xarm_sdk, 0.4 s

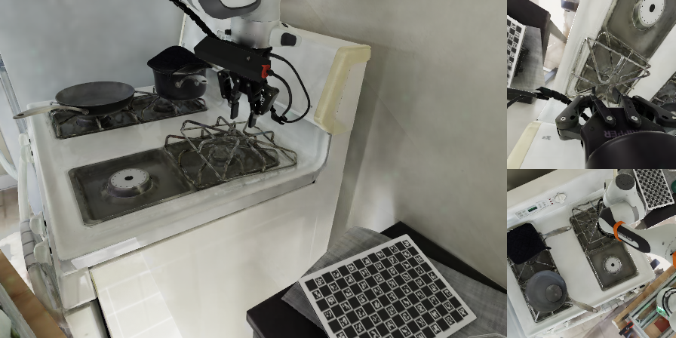R 579 -17 118, 4 15 -99, -15 98 15, 45. Camera 70 -466 410, 66 53 -53, 65 -76 4
arm.set_servo_cartesian([578.7, -16.8, 118.3, 171.5, 3.6, -171.9])
arm.set_gripper_position(432)

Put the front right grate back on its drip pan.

arm.set_servo_cartesian([593.2, -30.5, 115.0, 170.3, 2.4, -171.3])
arm.set_gripper_position(443)
